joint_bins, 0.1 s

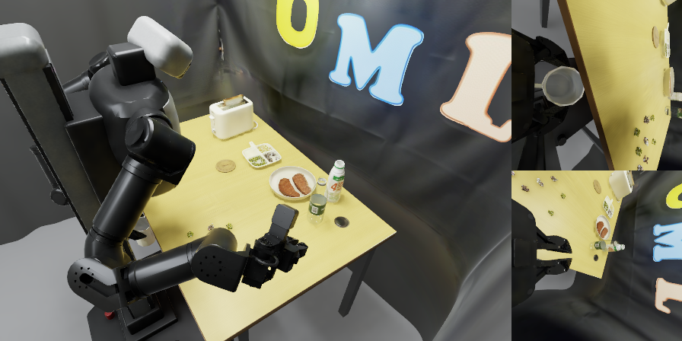R joints 43 -15 -60 -139 -16 41 64, 269 -447 239, 75 29 -60, 38 -92 3, 11. L joints 60 20 -28 -78 -4 -33 22, -62 131 -85, 66 -24 -71, -34 -94 1, 80. Camera -121 -832 962, 41 64 -65, 85 -53 0

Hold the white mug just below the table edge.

128 126 134 132 130 120 128 30 128 128 128 128 128 128 128 106
